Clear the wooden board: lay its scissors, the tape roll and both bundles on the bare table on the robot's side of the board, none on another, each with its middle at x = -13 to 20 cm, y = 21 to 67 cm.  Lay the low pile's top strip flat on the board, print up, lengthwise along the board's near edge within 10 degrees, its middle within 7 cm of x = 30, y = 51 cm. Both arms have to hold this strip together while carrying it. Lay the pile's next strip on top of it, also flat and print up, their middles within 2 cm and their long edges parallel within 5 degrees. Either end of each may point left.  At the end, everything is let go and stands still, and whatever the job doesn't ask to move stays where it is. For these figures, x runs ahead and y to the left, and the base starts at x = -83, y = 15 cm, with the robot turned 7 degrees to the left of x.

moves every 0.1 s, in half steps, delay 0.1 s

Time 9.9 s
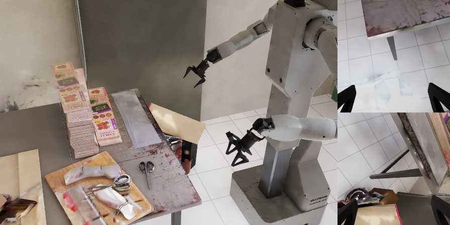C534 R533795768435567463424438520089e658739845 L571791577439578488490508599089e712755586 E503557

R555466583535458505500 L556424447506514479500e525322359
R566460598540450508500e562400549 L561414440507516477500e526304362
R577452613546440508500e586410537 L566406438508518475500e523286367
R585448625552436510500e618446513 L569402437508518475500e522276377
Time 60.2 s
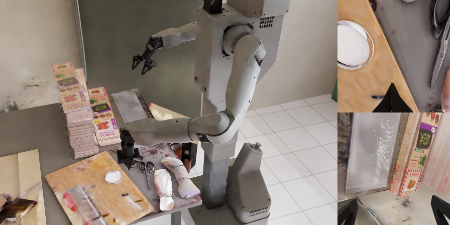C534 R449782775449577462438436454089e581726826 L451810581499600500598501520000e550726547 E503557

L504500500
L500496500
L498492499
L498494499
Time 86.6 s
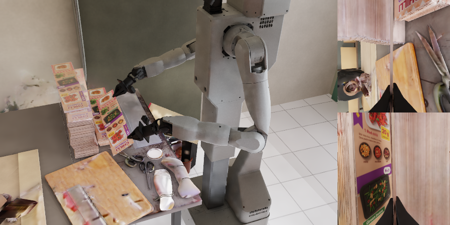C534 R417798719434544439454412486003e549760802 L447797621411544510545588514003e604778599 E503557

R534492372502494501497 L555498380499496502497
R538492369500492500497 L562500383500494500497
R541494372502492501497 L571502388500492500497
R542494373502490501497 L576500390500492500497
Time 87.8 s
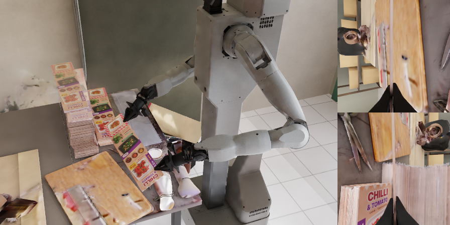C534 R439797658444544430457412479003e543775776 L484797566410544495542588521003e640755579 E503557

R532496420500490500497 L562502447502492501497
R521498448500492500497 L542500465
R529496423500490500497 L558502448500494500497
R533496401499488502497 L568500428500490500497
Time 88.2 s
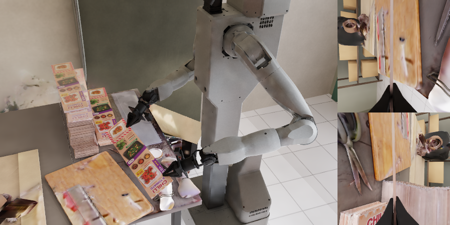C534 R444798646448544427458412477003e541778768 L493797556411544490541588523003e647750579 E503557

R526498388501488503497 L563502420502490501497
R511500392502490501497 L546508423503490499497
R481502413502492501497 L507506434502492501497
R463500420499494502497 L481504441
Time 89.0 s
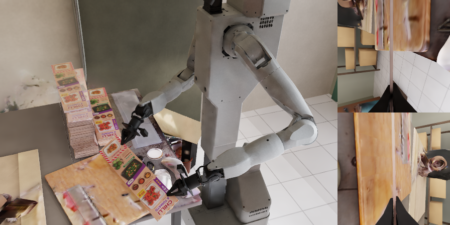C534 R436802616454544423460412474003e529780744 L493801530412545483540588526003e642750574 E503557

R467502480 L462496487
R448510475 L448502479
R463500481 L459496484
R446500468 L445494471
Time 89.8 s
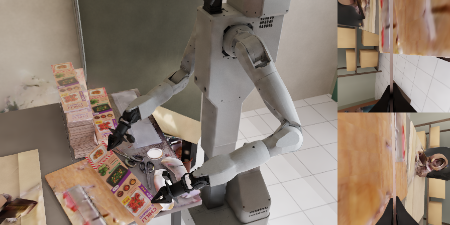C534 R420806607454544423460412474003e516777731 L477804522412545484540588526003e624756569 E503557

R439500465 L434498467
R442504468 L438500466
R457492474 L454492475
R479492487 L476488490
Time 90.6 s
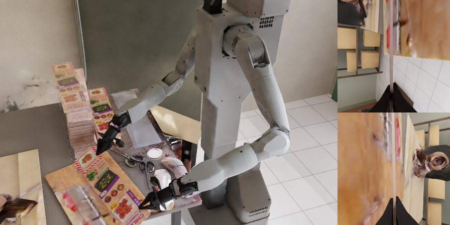C534 R409806602453543423460412474003e509773723 L467804516412544484539588525003e613758567 E503557

hold
hold
hold
L499496502
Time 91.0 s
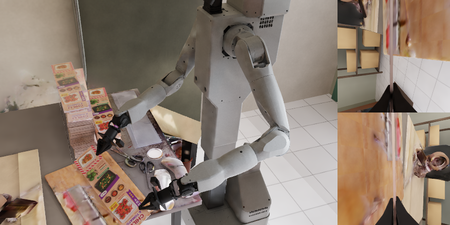C534 R409806602453543423461412474003e509773722 L467804516412544484539588526003e613759567 E503557

hold
R500506500 L500506500
R500516500 L500516500
R500530500 L500528500
R498536499 L498534499
R498530499 L496524499
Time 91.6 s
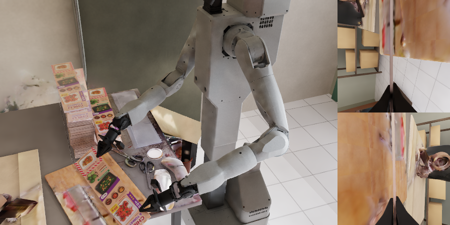C534 R409812602453544423461412474003e509773722 L467810516412544484539588526003e612760568 E503557

R498516499 L496512499
R501508498501498498514 L500506500500500500514
R504508500 L502506501
R509518504504500495500 L507514505501500496500
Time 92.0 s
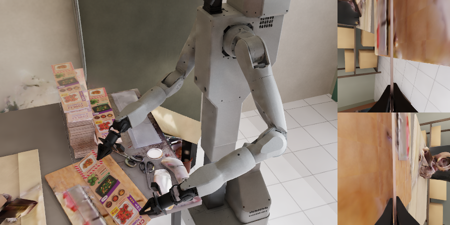C534 R410815602454544423461412473014e510773721 L467813517411544484539588526014e611761569 E503557

R510522508504502495493 L512524507503500493493
R511528509506502491492 L514530508506500490492
R511530509507502488500 L512532507507498488500
R509526506507502488500 L509524506506498490500
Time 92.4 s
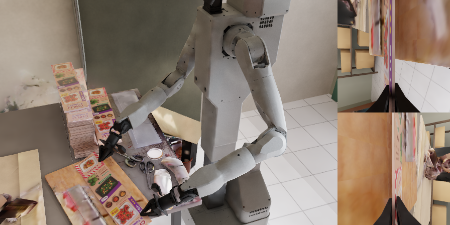C534 R411818602456547424458414471006e510773721 L469818518414548485543586529007e611761570 E503557

R507526505506500490500 L506516502505500493500
R507520505506500491500 L504510501504500495500
R506516507505502493500 L504506501
R506516507504502495514 L505506504501500496513
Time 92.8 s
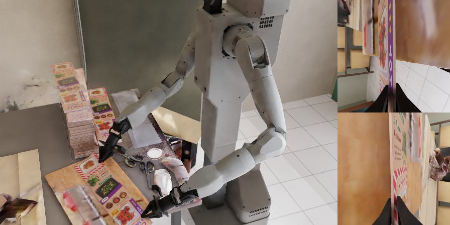C534 R411819602458550424456416470007e510773720 L469819517415550486544584530009e610761570 E503557

R508516507504502495514 L505506504501500496513
R505508504501502498510 L504502501501500498509
hold
R498494499
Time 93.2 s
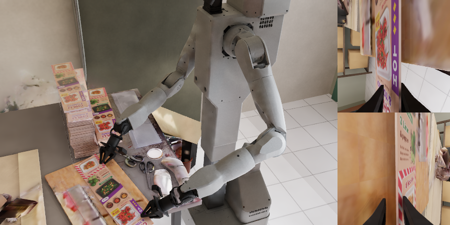C534 R413823603459552426454417467021e510773720 L469820518415551486545584531020e610761570 E503557

R496494500
R497496501
R498496499
R500496500
R500496500
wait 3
R505498504501500496500 L505498504501500496500
R510496506502500494500 L510498508504500495500
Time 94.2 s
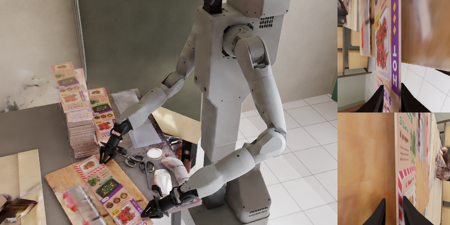C534 R413823603459553426453418468021e511773721 L470821518416552487547583531020e611761570 E503557

R522496515508500490500 L522494515506500491500
R534492522510500487500 L534494522508500486500
R539468531506500490500 L544466524506500490500
R543446537 L550442526502500494500
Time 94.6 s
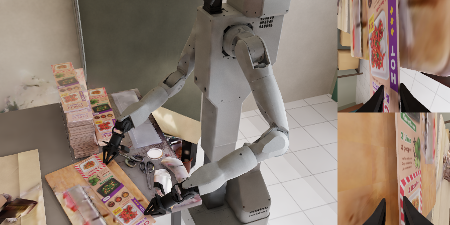C534 R420820606464560429447424463021e513775725 L475819523420559490552577536020e616759569 E503557

R542430545 L549430535
R543430549503500499500 L549434544
R525444571503504497500 L533448557500502494500
R510454588503506497500 L519462566501502492500
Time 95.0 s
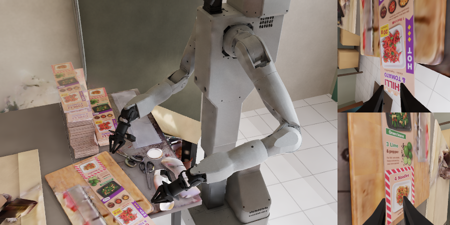C534 R427807614464561429446425463021e517777736 L483805530421560489553577536020e626754568 E503557

R490478617508508497500 L491476576499502491500
R478494635510510496500 L473482584499504493500
R471504648511512494500 L461490590499504491505
R470504650511512494505 L456484583499502493505
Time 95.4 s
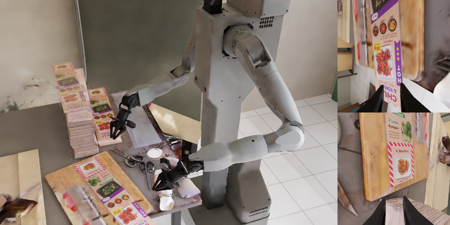C534 R423803638462565435441428463021e519776752 L481804546426567491560572536022e627754569 E503557

R471504648511510494506e502474602 L450480581498502495505
R472500644510510496500e501470600 L450482586499502493500
R468502649510510496500 L453484585499500493500
R467502651511512494500 L450482586500500494500
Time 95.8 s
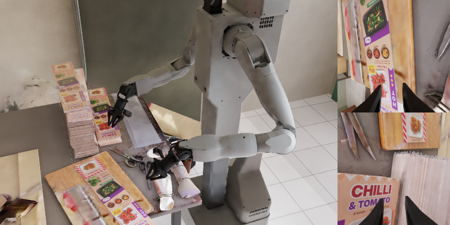C534 R417803666459570442435433464026e520772769 L473804563431572491565567535026e619759570 E503557

R473506647512510492500 L451482584500502494505e439520506
R475504643511510494500 L449482583500502494505e435518506
R472502644510510496506 L450480581499502493500
R473502647511510494506 L447480582499500493500
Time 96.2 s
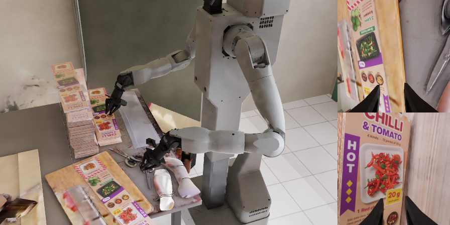C534 R410803695458576450429438466028e522766784 L466805581437577492571562534030e608763572 E503557

R474502645512510492505 L447478584498500495500
R474502645511510494500 L447480589500502496500
R471502646511510494500e500446569 L450484586500502494505
R473504647512510492500e499444566 L449484583501500492505
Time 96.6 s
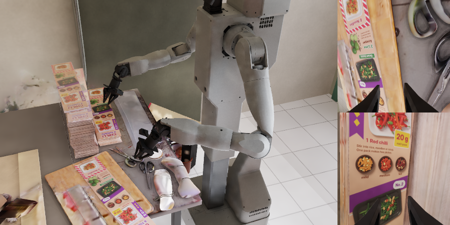C534 R404802721458580457424443468033e522758796 L458803599442581493575557533031e594768577 E503557

R469498651511510494500 L447484582499500493505
R467496651511510494500 L447482584499502493500
R472502644511510494506 L450484588500502494500e422520559
R472502644511510494506 L449484585500500494500e427522570
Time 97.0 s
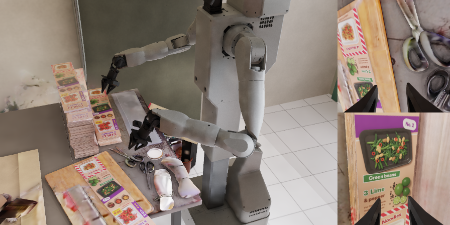C534 R398802750459585466420449469035e522749806 L450803615448585493580551531035e580771584 E503557

R474500645511510494505 L449488594501500492505
R471498648512512492500 L454492598502502490505
R469494647509512493500 L449482589500502494505e426508576
R468494644509510493500 L447482584499500493500e431508586
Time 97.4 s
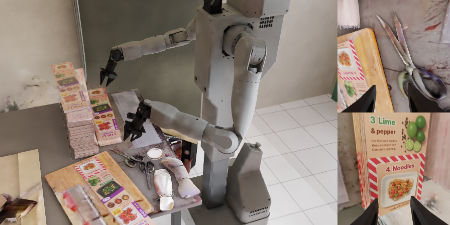C534 R393804778461589475415455473039e519743811 L442803632454589493584545531040e566774597 E503557

R468498627509510495500 L451496588500500494500
R470502613508510497500 L457506595503504493500
R478524560505506498500 L466524564e470506581
R487548516 L471542536e491510581
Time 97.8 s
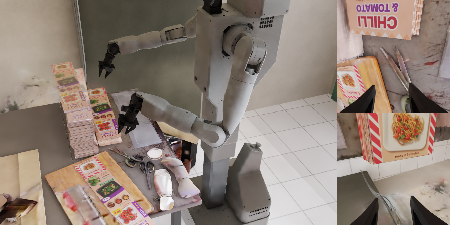C534 R387805801463591483412459477039e515740812 L434805648458591494586541530041e557776610 E503557

R497550486 L488548519
R502538479 L507548526
R497512490 L503522510
R494496498 L497504501e503500520
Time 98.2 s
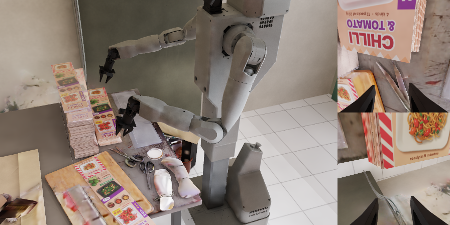C534 R388815797465592481411461476039e514742809 L432814650459591493586541530041e556777619 E503557

R492488503 L496494499e501500518
R494490504 L498494506
R496492505 L505500509
R499494504 L504502506
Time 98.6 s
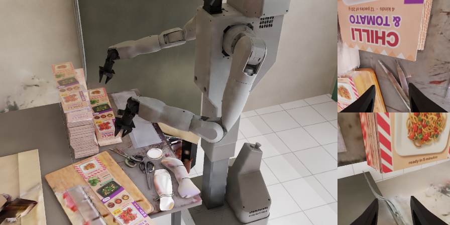C534 R388814797464591482411460476039e514743809 L431812649458591493586542531041e556777620 E503557

R499494504
R499494502
L500496500
hold
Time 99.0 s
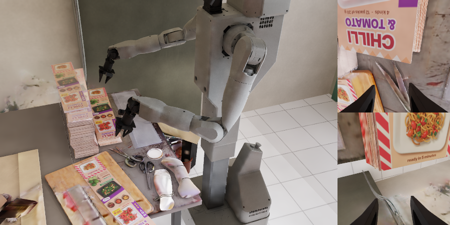C534 R387813798464591482412460476039e514743808 L431813650459591494586541531041e556778621 E503557

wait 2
R500510494 L502508505
R502524490 L503520510498498499500
R506536485 L506532513
R509546478500498500500 L507540516e515506543
R510546476 L507538514e517506543
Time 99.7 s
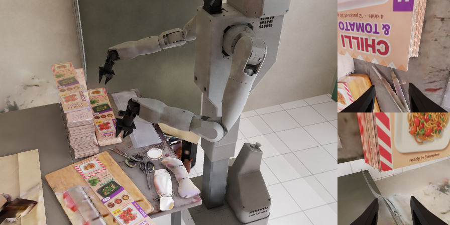C534 R387818797462591483412459475039e514744807 L431818652458591492585542530041e557778624 E503557

R508538480 L509536521
R503518488 L506520513
R499504493 L501504503
R500498496 L498496499
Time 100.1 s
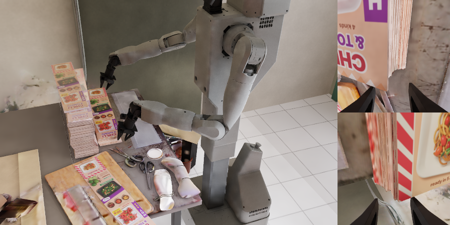C534 R389824794463591482412460475039e514747805 L433823654459591492586541530041e559779629 E503557

R500496494 L495496502
R506498481 L490496513
R509500471 L488494525
R509500478 L490494520
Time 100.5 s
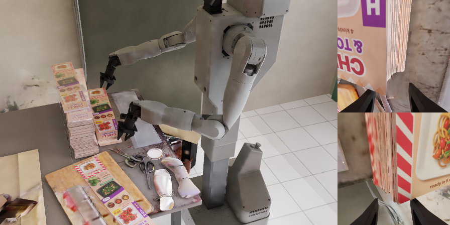C534 R389823793462591483412459476039e514747805 L432823656459591492586541531041e559779630 E503557

R507500488 L492492510e494496515
R504500489 L494492509e497496512
R504502489 L498492510
R504502491 L501496509
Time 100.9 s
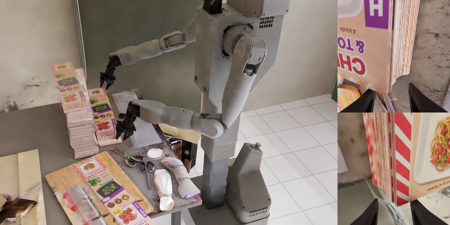C534 R389823793462591484412459476039e515747805 L431823655459591491585542531041e558779631 E503557

R504502489 L501496509
R504500491 L501496509
R504500491 L501496507
R504500491 L500496506
R503500493 L500496506
R503500493 L500496506
R503500493 L500496506
R503500493 L500496506
R502500494 L500496506
R500500494 L500496504
R502500494 L500496504
R502498494 L500494504
R502500494 L500496504
R502500494 L500496504
R500498494 L500496504
R500498494 L500496504
R503488493 L500484506
R502476490 L499472508
R501474492 L499470508
R499478491 L499478508
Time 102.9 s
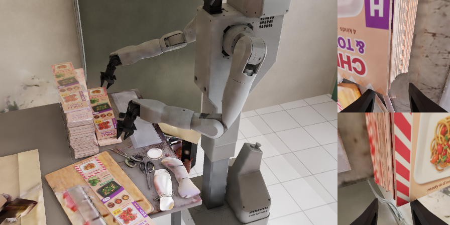C534 R389821794462591485412460476039e516746806 L432821656460591491585541532041e558779631 E503557

R514488493 L508486507
R527496496 L518490509
R539506500 L525496512
R542510502 L533508515e532506517
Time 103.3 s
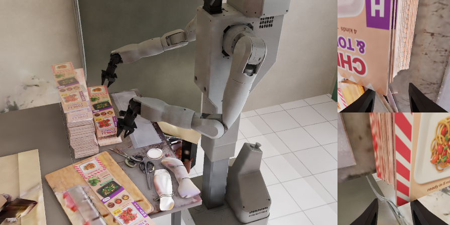C534 R393820795463591485412460476039e519745809 L433819657458590491585542532041e560780631 E503557

R531512497 L529516514e530506521
R519512497 L524518516
R504504495 L510506513
R501498492 L503498510
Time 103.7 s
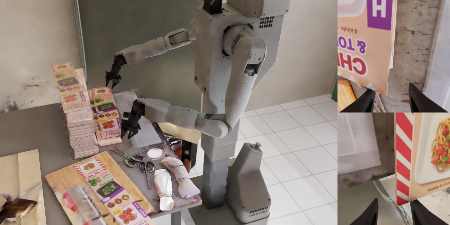C534 R398823796463592485411460476039e523745811 L438823658459591490585542532041e564781633 E503557

R494494509 L504492491
R487492527 L509492471
R490476526 L511480472
R492460525 L510474470
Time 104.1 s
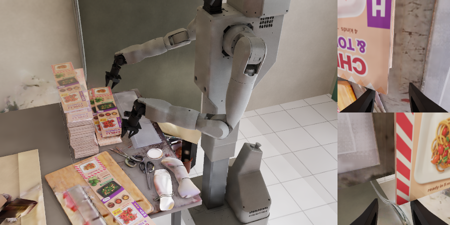C534 R397823795464591480412459475039e522744812 L439820659459591495586540531041e565781632 E503557

R491446529 L505466465496494500500
R489444539506502500500 L501462464496494500500e502498494
R489458539508502501500 L499478465495494502500e503498497
R489476532507504503500 L496494466495496502500
